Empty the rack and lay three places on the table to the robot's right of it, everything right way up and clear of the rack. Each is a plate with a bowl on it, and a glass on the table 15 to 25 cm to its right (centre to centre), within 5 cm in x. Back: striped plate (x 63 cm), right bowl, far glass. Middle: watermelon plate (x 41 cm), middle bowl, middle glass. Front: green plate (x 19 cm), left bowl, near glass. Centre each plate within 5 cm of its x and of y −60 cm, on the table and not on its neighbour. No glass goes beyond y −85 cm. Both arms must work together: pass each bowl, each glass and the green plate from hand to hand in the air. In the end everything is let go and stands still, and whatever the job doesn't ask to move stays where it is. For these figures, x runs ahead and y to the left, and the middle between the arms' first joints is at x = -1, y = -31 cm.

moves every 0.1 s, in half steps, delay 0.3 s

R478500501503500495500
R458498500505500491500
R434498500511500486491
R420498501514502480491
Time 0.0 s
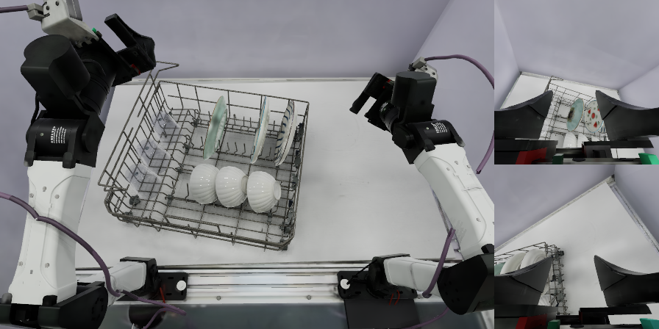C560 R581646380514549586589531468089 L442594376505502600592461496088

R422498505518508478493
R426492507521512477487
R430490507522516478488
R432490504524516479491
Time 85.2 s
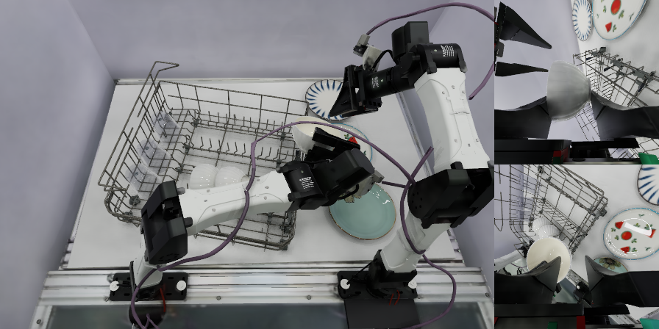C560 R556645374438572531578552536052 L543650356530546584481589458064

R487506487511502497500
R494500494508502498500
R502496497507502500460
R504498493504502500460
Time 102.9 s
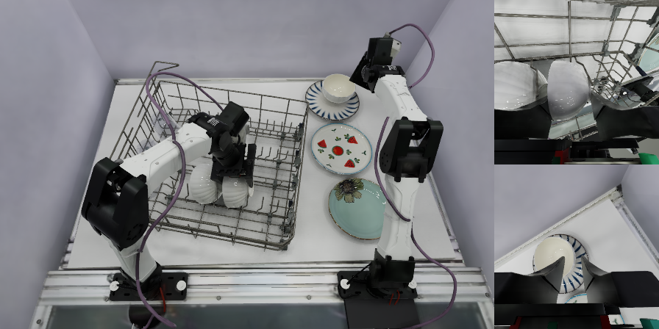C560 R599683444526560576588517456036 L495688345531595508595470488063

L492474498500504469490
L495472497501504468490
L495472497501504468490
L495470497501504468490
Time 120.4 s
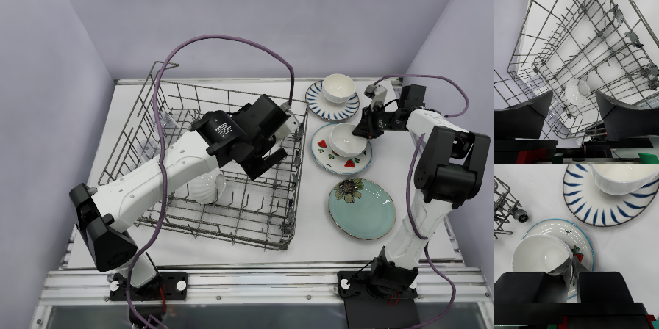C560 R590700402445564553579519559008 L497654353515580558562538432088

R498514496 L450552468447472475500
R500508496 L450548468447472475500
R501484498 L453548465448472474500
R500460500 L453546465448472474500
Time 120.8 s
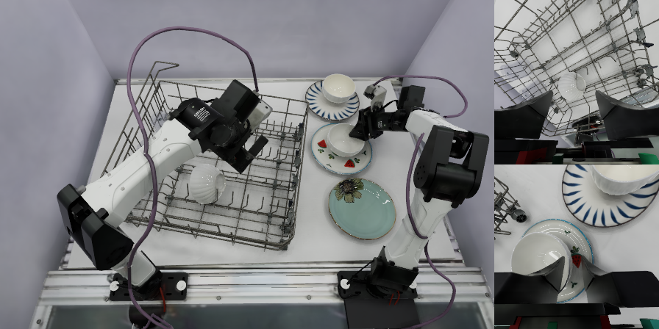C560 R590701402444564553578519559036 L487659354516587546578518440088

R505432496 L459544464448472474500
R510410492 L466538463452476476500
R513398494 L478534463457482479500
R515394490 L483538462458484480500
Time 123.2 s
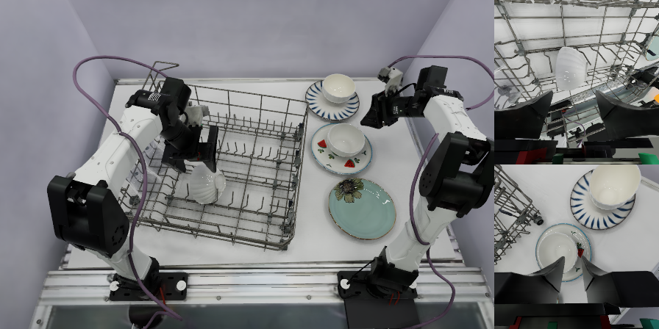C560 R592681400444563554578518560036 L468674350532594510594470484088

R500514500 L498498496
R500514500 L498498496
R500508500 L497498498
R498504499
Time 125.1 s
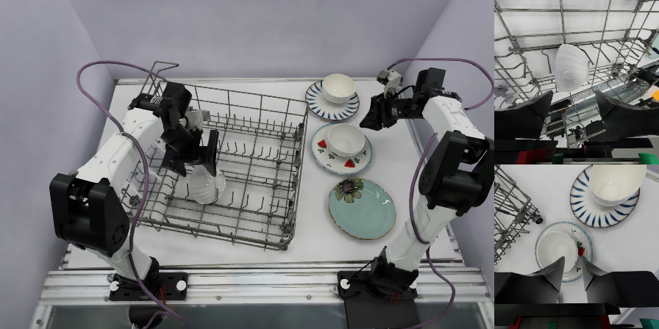C560 R592684400444564552578520559036 L468677348532594507594469484088

L505522508506498501500
L504520509506498501500
L507516509506498501500
L507510509504498500500
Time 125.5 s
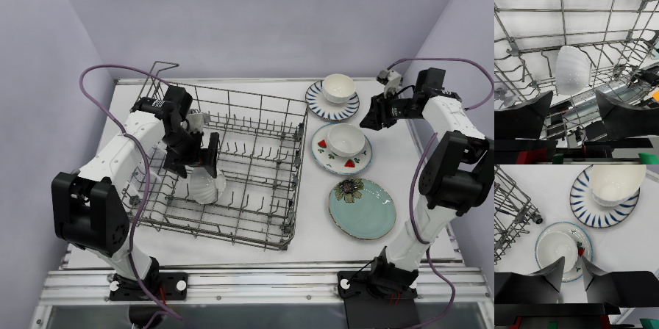C560 R592684400444564552578520559036 L468680348532594507594469484088

L512506503
L517504499
L521504496
L525502494
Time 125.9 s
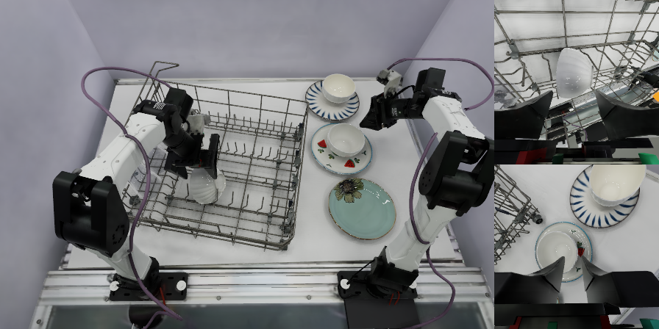C560 R592684400444564552578520559036 L468681349532594508594469484088

L521502496
L519500495
L519500495504496500500
L522498494504496500500
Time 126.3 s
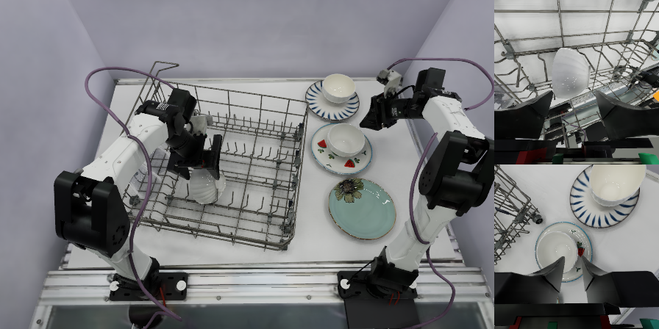C560 R592684400444564552578520559036 L470681348532594507594469484088

L525496494506498501500
L522494494507498500500
L520500498505498499494
L516506500507498497494
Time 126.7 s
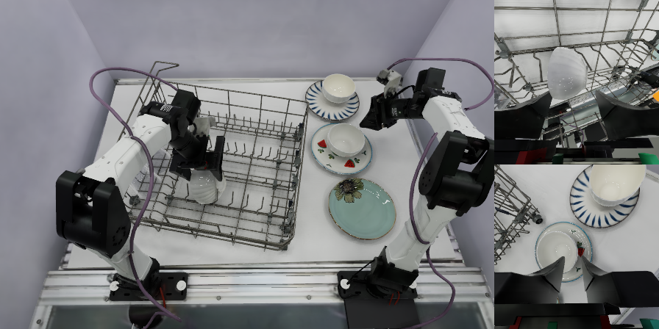C560 R592684400444564552578520559036 L472682347532595507594470484088

L512514503507496497495
L516516505505498496500
L516514505505498496500
L516512508506498494500
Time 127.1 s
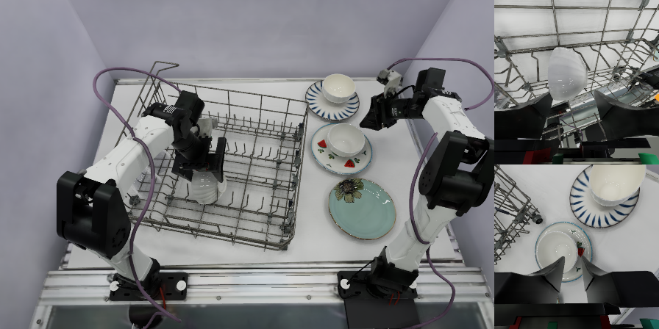C560 R592684400444564552578520559036 L472683346530595507594471484083

L516518505505498496500
L514520504
L515520506
L515514506
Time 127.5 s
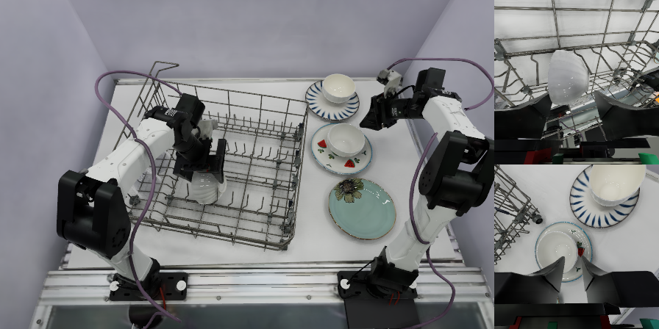C560 R592684400444564552578520559036 L473685347530595508594471485083

L513518505504500498493
L514520504502500497493
L512526503502500497494
L512522503
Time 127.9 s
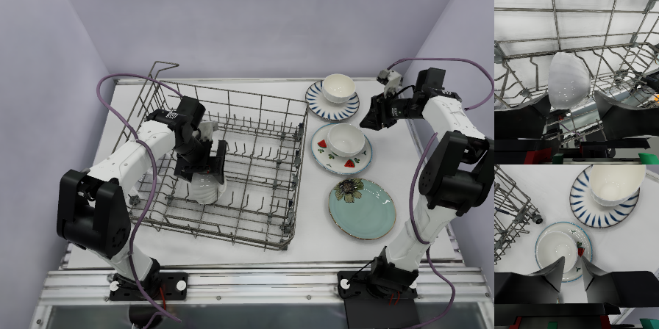C560 R592684400444564553578520559036 L473687347531595509594471485082

L512516503
L514512504
L512510503
L512510503
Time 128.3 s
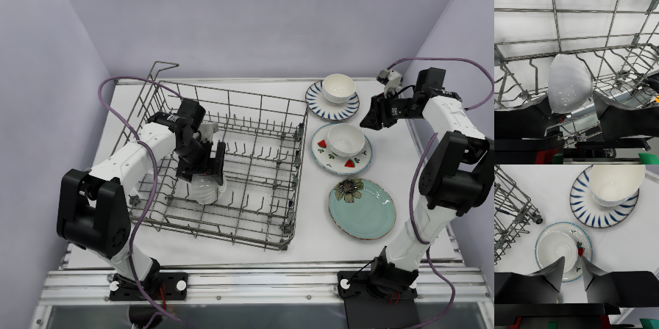C560 R592683400444564553578520559036 L473689347531595510594471484075

L512510500
L510510499
L510508499
L507504500
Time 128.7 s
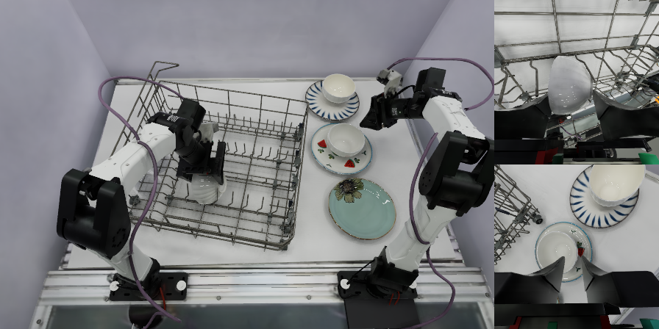C560 R592683400444564553578520559036 L473689348531594511594471484075

L504500500
hold
hold
hold
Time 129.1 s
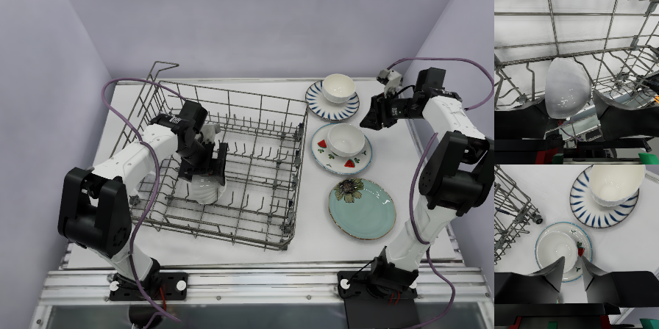C560 R592683400444564553578520559036 L474690348532594510594470484075

L498498499500500500465
L498498499499500502465
L504496498498500499473
L503496499498500499473
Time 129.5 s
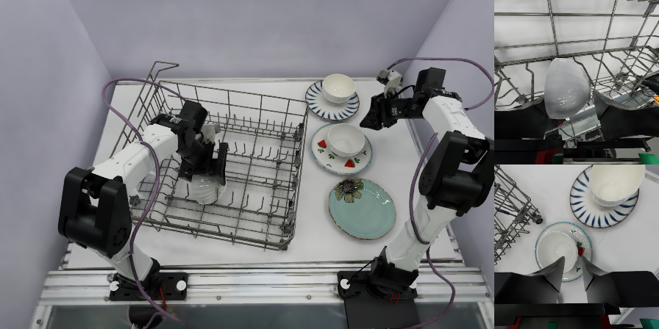C560 R592683400444564553578520559036 L474690348532594510594470484072

L501496498498500499473
L498492499499500495490
L495488501498500492490
L490486501497500489490
L490482501497500486490
L490478501498500485490
L487474502498500485490
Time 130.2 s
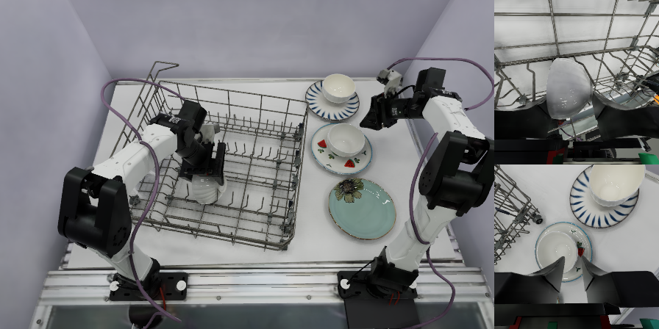C560 R592683400444564553578520559036 L474690348533594510594469484067

L485472502498500485476
L485468502498502485476
L486466501499502483476
L486466503500502481490
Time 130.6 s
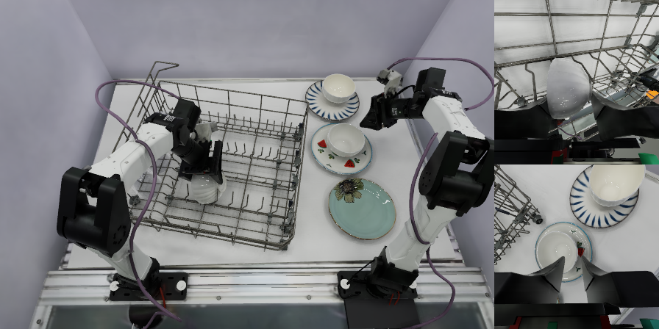C560 R592683400444564553578520559036 L474689348540591508591462485065

L489466507499502478490
L490468508500504477490
L491470507501504475490
L495470509500504472490
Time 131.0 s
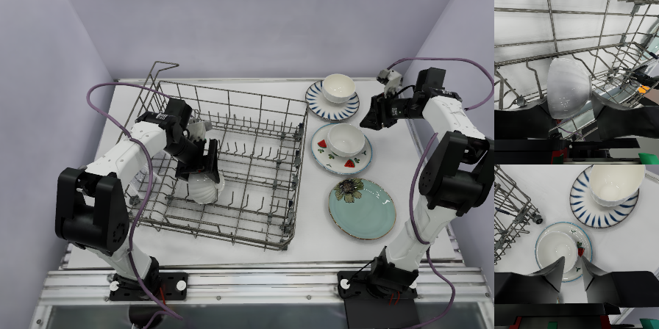C560 R592683400444564553578520559036 L472688348546589506588455488065

L496470507500504469490
L500470504500504469490
L501470503498506468490
L502468501498506468490
